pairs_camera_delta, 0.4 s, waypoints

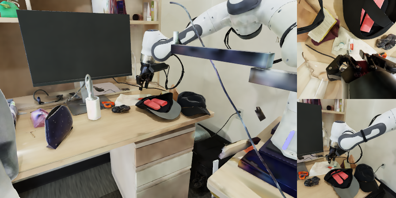R -31 -70 1137, -15 86 48, -65 28 -70, 47. Camera 446, 0 -93 -37

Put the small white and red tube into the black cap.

position x=-2 y=+15 z=+15 rotation rx=-0.9 ry=-0.2 rz=-0.6 grip=+1
